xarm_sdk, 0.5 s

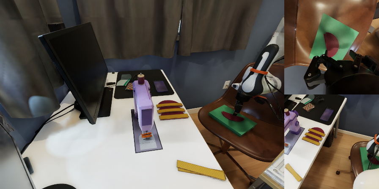R 374 -214 -157, -1 1 -100, -41 91 1, 89. Camera 98 691 460, 74 -39 -55, -48 -88 -2
arm.set_servo_cartesian([374.0, -214.1, -156.7, 179.1, -0.4, -155.5])
arm.set_gripper_position(850)

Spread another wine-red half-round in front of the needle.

arm.set_servo_cartesian([378.1, -234.1, -203.5, 179.9, 0.2, -155.8])
